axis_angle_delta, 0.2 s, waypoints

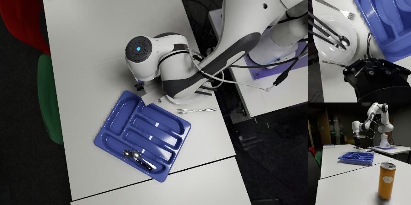R 568 39 91, -10 -2 -100, 97 23 -10, 7. Camera 626 272 817, -7 -21 -97, -96 26 1

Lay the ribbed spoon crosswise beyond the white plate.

position: -1.3 -1.8 -3.1; rotation: -0.04 0.09 -1.00 7.2; gripper: 0.0
